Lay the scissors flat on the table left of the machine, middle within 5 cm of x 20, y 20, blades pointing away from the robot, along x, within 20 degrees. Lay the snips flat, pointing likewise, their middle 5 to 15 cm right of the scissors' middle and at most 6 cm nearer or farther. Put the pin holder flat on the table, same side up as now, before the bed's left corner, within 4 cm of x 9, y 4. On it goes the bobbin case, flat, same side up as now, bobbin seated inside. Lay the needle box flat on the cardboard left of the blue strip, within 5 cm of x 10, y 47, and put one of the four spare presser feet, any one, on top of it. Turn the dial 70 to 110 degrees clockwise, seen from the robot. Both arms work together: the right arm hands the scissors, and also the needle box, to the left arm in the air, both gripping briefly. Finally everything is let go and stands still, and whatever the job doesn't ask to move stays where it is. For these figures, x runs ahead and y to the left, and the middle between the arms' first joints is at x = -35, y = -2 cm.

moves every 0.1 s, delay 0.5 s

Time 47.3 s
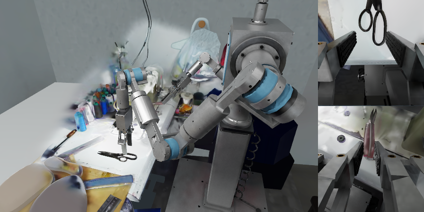C531 R504669533434574489486502599019e626645531 L462673433497600503528498596049e503621376

R476507434493502495490e467497492
R478506433495501496490e466496492
R480506435497502496490e465494492
R483507442500504496490e464492492
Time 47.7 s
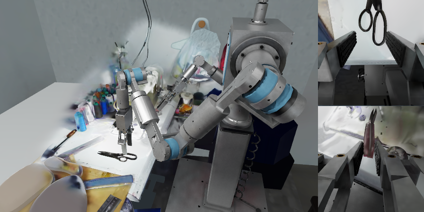C531 R496672513438576480490517598019e616645528 L462673433497600503528498596049e503621376

R484508447503503498490e464490493
R484508456505504500490e466489494
R484509467506505501490e468488494
R483505476507505504490e470488495
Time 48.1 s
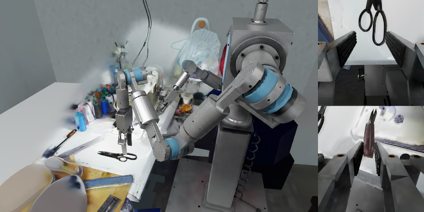C531 R488676488443578476495526596019e604644525 L462673433497600503528498596049e503621376

R483505485508506505490e473488496
R481502491508505506490e476488495
R481499497507505507490e480489496
R484498500506504506490e484491498
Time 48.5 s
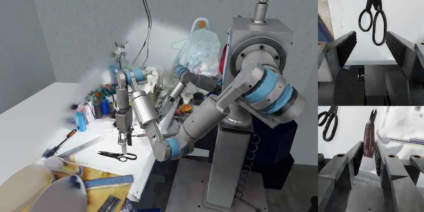C531 R481680467444581483504523597019e589640522 L462673433497600503528498596049e503621376

R488497501504502505490e489493498
R492498501502502503490e494496499
R497499500e497498499
hold
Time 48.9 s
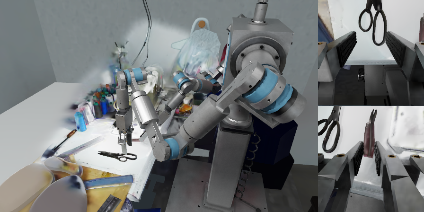C531 R474682461437578497511512599019e578635520 L462673433497600503528498596049e503621376

hold
hold
hold
R500505500
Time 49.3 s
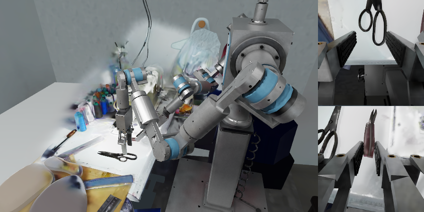C531 R469682462433574504515508599019e574632520 L462673433497600503528498596049e503621376

R500509500
R499511501
R499511501
R500511500
R500511500
R500506501500499500516
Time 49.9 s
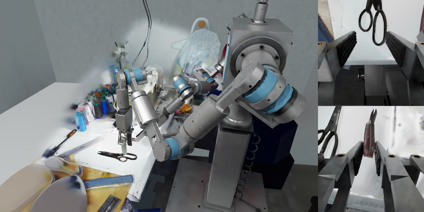C531 R469683461433574504515508599019e574632520 L462673433497600503528498596049e503621376

R500502500500499501516
R500500500500500500514
hold
hold
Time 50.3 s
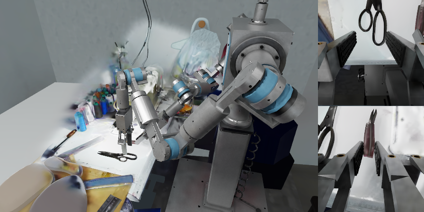C531 R469688461433574504515508599019e575633520 L462673433497600503528498596049e503621376

hold
hold
R500492500
R500484500
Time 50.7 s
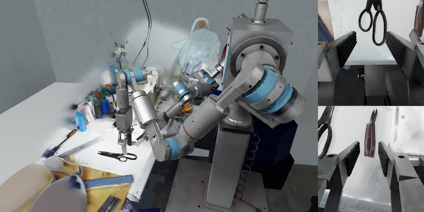C531 R469688462432574504514508599032e575633521 L462673433497600503528498596049e503621376

R509477504500500501540
R517474507500500501540
R511485504500500500536
R503497502500500499518
R500500501500500500508
hold
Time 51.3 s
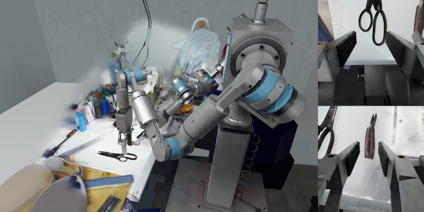C531 R469684462432574503514508599038e574633521 L462673433497600503528498596049e503621376

hold
hold
R501500500e502501499
R504500501498499498500e507504499
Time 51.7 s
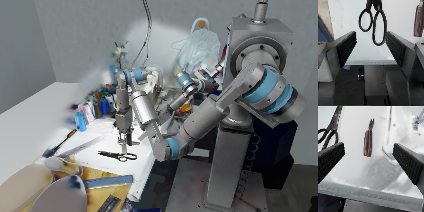C531 R473678463432574503514508599079e575634522 L462673433497600503528498596049e503621376

R506500504496498497500e515508500
R507499511495498497500e522511500
R508499521495498496500e529512499
R508501533496499497500e533513500
R507502547497501498500e537513501
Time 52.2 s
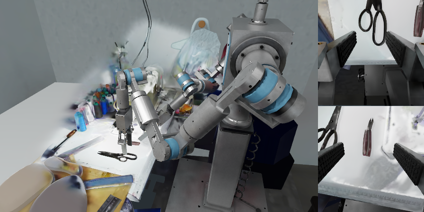C531 R473678464433574503514508599080e577635522 L462673433497600503528498596049e503621376

R510507562498503498500e541511501
R513510573501504499500e542510502
R518513582504504499500e542508502
R523513582506505499500e538505502
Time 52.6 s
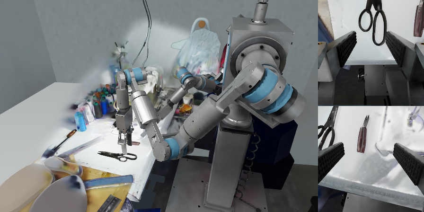C531 R477677472436577495510515598080e589639522 L462673433497600503528498596049e503621376

R526513581507505498500e535503502
R526511570507504498500e528501502
R522508554506503498500e522500502
R515505532504502499500e513500501
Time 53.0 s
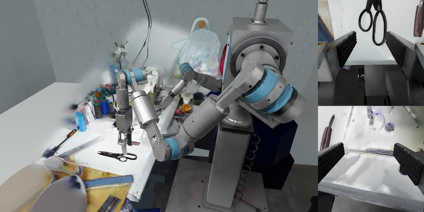C531 R481680501437578498513513598080e604643522 L462673433497600503528498596049e503621376

R506502512e506500501
R502501503
R500500500
hold
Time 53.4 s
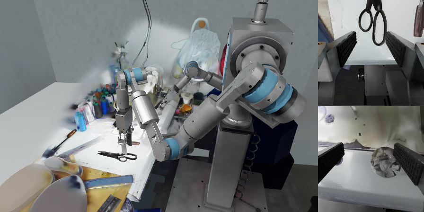C531 R490684529439579509519503598080e616644523 L462673433497600503528498596049e503621376

hold
R501504501
R501508500
R501509500
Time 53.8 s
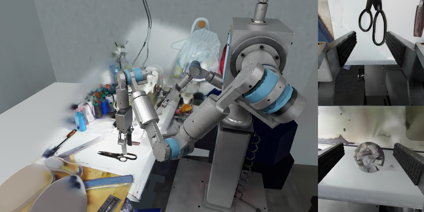C531 R493685534440579511520501598080e619644523 L462673433497600503528498596049e503621376

R500509500e501502509
R500505500e499502510
R501505500
R500507500
R500506500
R500502499500500499460
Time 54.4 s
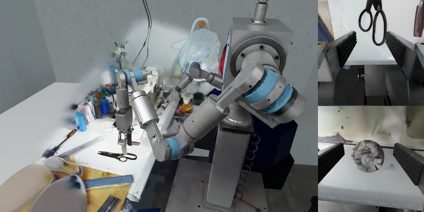C531 R493688534440579512520501598080e620644524 L462673433497600503528498596049e503621376

R500500499500500499460
R500500500500500500460
R500500500500500500460
R500500500500500500460
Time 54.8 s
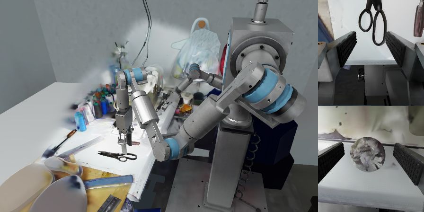C531 R493690534439579512520501598080e621645526 L462673433497600503528498596049e503621376

R500500500500500500460
R500496500
R500492500
R501487500
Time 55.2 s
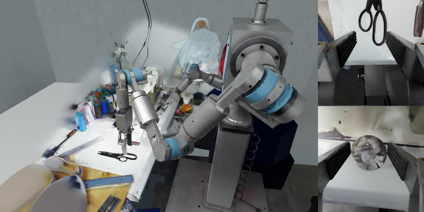C531 R493690534440579512520501598062e621645526 L462673433497600503528498596049e503621376

R499480500
R499487500e493501505
R499496500e497501507
hold
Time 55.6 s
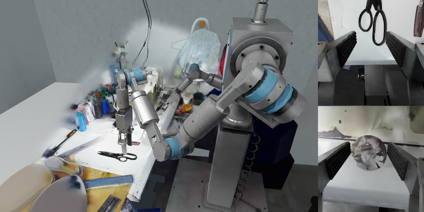C531 R494690534440580512520501598062e620645526 L462673433497600503528498596049e503621376

hold
hold
hold
R496499490499498500490e497500501
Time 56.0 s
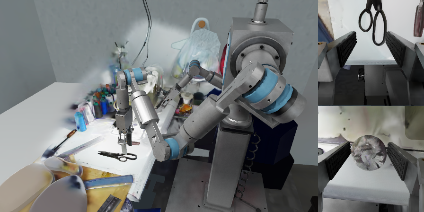C531 R494685534440580512520501598062e618645527 L462673433497600503528498596049e503621376

R486498465497495501490e488500500
R477497435496492501490e477500500
R474496414496489501490e467499500
R477496406497488501490e462497501
R483499409500487501490e459494501
R489503423503488501490e460492502
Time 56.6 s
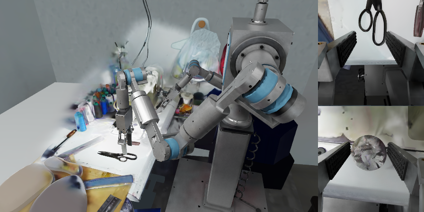C531 R491684528440579508517503599062e614645527 L462673433497600503528498596049e503621376

R494506444505491500490e464491502
R497507464505494500490e471492501
R498505482504497501490e484495501
R498502494e494498500
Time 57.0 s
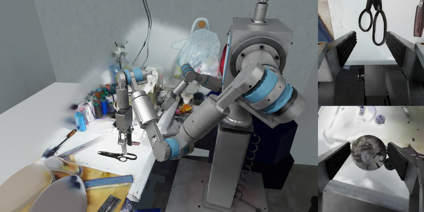C531 R483684494439579496503507600062e602644528 L462673433497600503528498596049e503621376

hold
hold
hold
hold
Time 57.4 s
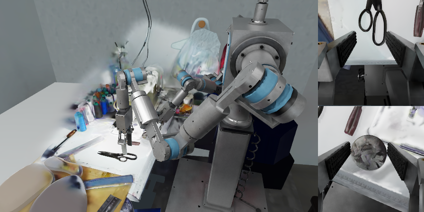C531 R481687472439579493491501600062e589641528 L462673433497600503528498596049e503621376

R500504500
R500508500
R500509500499500499490
R501509500e497500509
R501505500e495500509
R500501500500500500516
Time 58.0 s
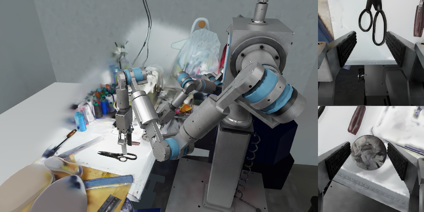C531 R480687471439579494490500600062e587641529 L462673433497600503528498596049e503621376

R500500500500500500516
R500500500500500500514
R500501500500500500505
hold
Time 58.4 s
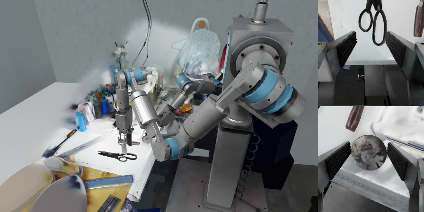C531 R480691471440579493490501600062e587641530 L462673433497600503528498596049e503621376

hold
hold
R500493500
R500487500
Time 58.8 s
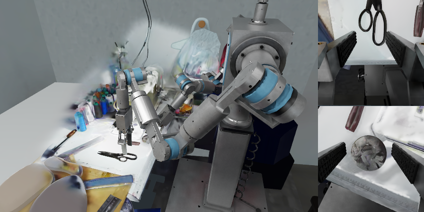C531 R480690471440579493491501600075e587641531 L462673433497600503528498596049e503621376

R501482504500500500472
R502479508500500500472
R501488505500500500481e493498508
R500497501e494499507
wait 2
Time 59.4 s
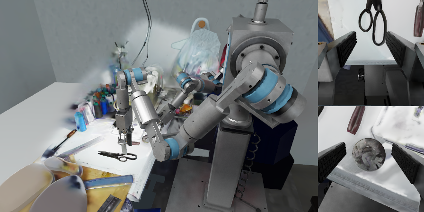C531 R480687471439579493490501600071e586641531 L462673433497600503528498596049e503621376

hold
R501499507499502501500e508503500
R505497528498507501500e525509496
R511498556498514501500e543513492
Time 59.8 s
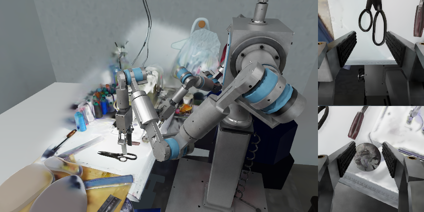C531 R481682473439579493490502599045e584640532 L462673433497600503528498596049e503621376

R519504579500519500500e553512490
R524507583502518499500e548508491
R521508560502513498500e533504494
R511505527501506498500e513501497
R503503505
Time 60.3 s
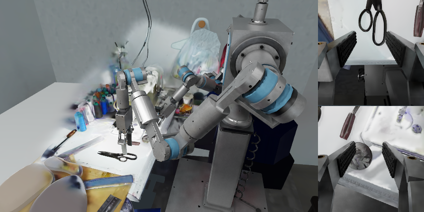C531 R482681485437578498501504600045e593643531 L462673433497600503528498596049e503621376

hold
hold
hold
R498503499
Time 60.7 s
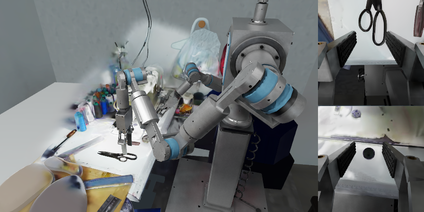C531 R490683510440579511520501598045e607645528 L462673433497600503528498596049e503621376

R497507498
R498509498
R499509498
R499504499e500502508
R499505500e500502510
R499507501
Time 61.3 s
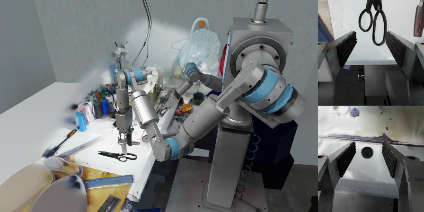C531 R490684510440579511520501598045e607645528 L462673433497600503528498596049e503621376

R500506500
R501502500500500501460
R500500500500500501460
R500501500500500500467
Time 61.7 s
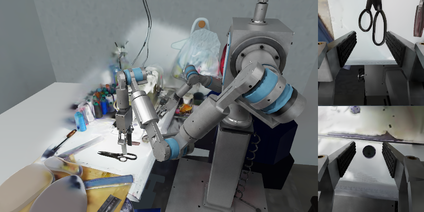C531 R489688509440579511520501598045e608646529 L462673433497600503528498596049e503621376

R500501500500500500476
R500500500500500500476
R500500500500500500476
R500496500
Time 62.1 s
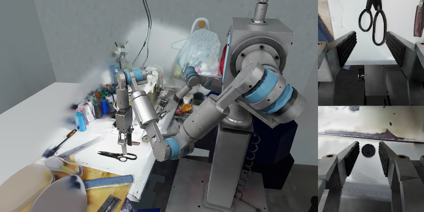C531 R489689509440579511520501598025e608646531 L462673433497600503528498596049e503621376

R500492500
R500485500
R500481500
R500489500e493499503
R500497500e496500505
hold
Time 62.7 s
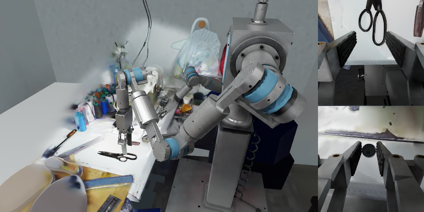C531 R489688509440579511520501598025e608646531 L462673433497600503528498596049e503621376

hold
hold
R493501475500494500490e491498496
R480501422499483500490e471493486
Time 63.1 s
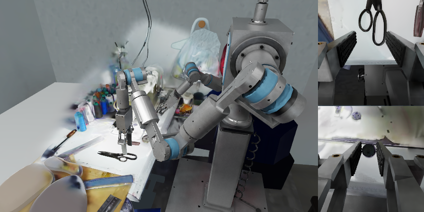C531 R489682509439579511520501598025e605645530 L462673433497600503528498596049e503621376

R477499388499475500490e458487479
R485496409501479500490e465487482
R494497461501491500490e483493492
R498498492
hold
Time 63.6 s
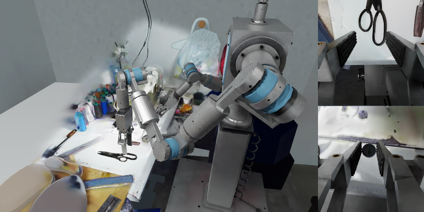C531 R487683500439579507513501599025e602645529 L462673433497600503528498596049e503621376

hold
hold
R500504500
R500507500
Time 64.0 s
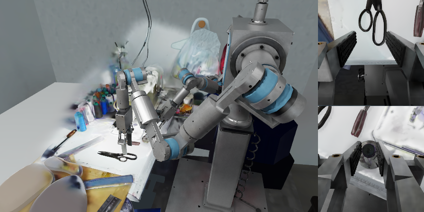C531 R482682471439579493490501599025e591641524 L462673433497600503528498596049e503621376

R500509501
R500510500e496502512
R500505500499500500515e495501511
R499501501500500501515
R500500500500500500513
hold
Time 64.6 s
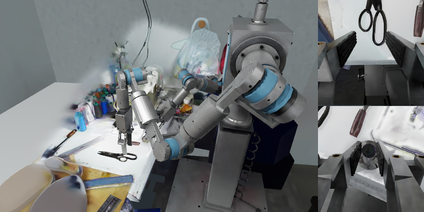C531 R481684471439579493490501599025e591641524 L462673433497600503528498596049e503621376

hold
hold
hold
R500493500
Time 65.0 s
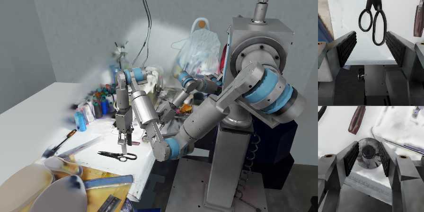C531 R481686471439579493490501600036e590642527 L462673433497600503528498596049e503621376

R500486500
R505480504500500501505
R510477507500500500505e493500510
R506486505e492499509
R501498502
hold
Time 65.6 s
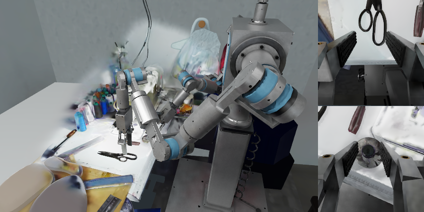C531 R482684472439579493490501600037e589641527 L462673433497600503528498596049e503621376

hold
hold
hold
R500499499499500501500e504501499
